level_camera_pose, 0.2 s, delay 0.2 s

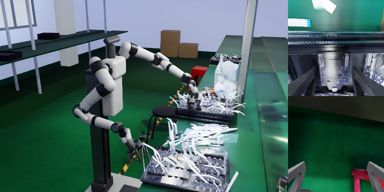R -9 898 1360, 65 65 -38, -32 -21 -92, 89. L 369 760 1798, -2 100 -3, -94 -1 34, 50. Base. Camera 846, 0 34 94, 100 0 0
R498725590565565462468479408089 L592690700498600497406499534050 B500500500

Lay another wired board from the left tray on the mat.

R498725590565565462468478408089 L592687698498600497407499535049
